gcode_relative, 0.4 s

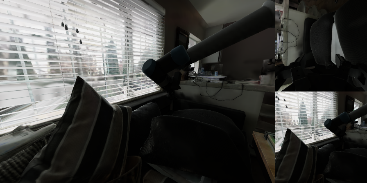R 520 11 680, -19 -81 -56, -5 58 -82, 64. Camera 305 622 826, 66 -72 -21, -74 -67 -3

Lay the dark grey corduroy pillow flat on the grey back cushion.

G91 G1 X3.5 Y38.8 Z-37.8 A-3.1 B0.3 C1.6 S64.0
